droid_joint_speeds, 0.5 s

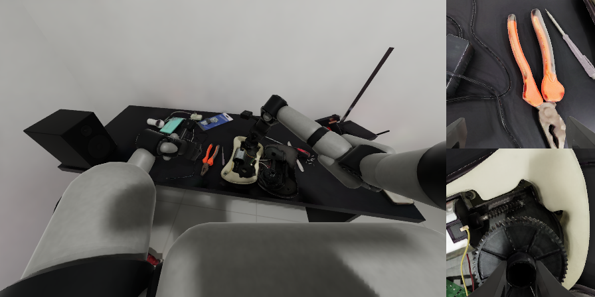R joints -37 18 -35 -88 -10 70 -54, 604 -82 107, 20 27 -94, 79 -62 -1, 19. L joints 6 40 3 -138 31 70 -11, 515 191 129, 60 -31 -74, -46 -89 0, 67. Torso joints 692. Base. Camera 64 59 591, 70 0 -71, 0 -100 0

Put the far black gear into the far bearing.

[0.04, -0.04, 0.00, 0.07, -0.02, -0.06, 0.03, 0.86, 0.00, 0.00, 0.00, 0.00, 0.00, 0.00, 0.00, 0.24, 0.000, 0.000, 0.000, 0.000]
